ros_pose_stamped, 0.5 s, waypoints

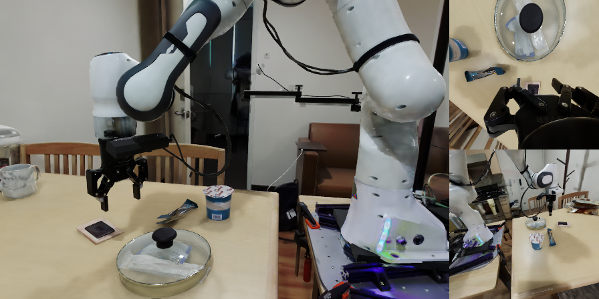R 598 45 115, 0 -2 -100, 49 87 -2, 82. Camera 257 614 399, 15 -96 -23, -99 -16 2
pose: {position: {x: 0.5976, y: 0.0449, z: 0.1154}, orientation: {x: 0.255, y: 0.967, z: -0.011, w: 0.005}}
gripper: {position: 0.0816}

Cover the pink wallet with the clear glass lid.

pose: {position: {x: 0.4776, y: 0.0927, z: 0.1271}, orientation: {x: 0.260, y: 0.966, z: -0.001, w: 0.002}}
